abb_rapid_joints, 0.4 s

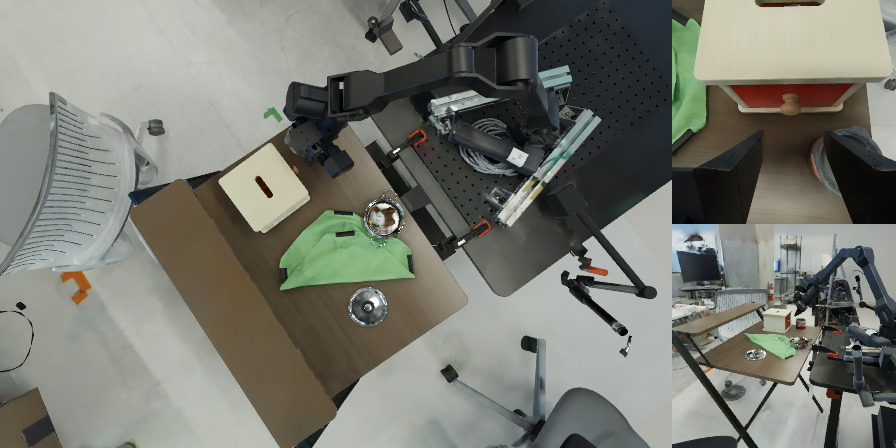R joints -32 125 84 -20 -21 -31, 460 -216 106, 57 7 -82, 8 -100 -3, 43. Camera 505 -14 985, -2 -4 -100, -85 53 0
MoveAbsJ [-32.1,125.1,84.0,-20.2,-21.1,-30.6], vmax, fine, tool0;
g_MoveTo 43.5;

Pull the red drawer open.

MoveAbsJ [-30.0,133.1,87.7,-14.8,-20.0,-28.6], vmax, fine, tool0;
g_MoveTo 43.8;
